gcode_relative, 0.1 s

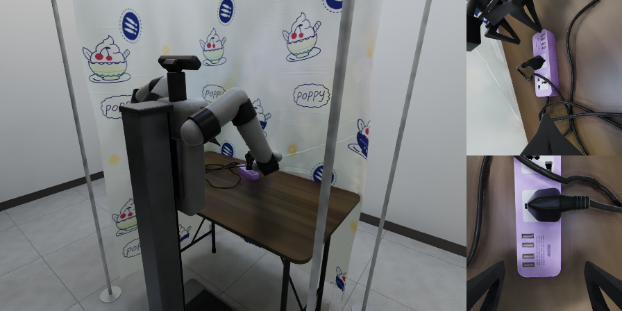R 484 16 70, 15 35 -92, 92 -39 0, 71. L 437 226 160, 26 -76 -59, -66 31 -68, 0. Camera -645 -751 628, 73 59 -34, 63 -78 0

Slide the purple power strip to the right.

T1 G91 G1 X0.0 Y2.8 Z-6.3 A0.1 B-0.1 C0.0 S71.5
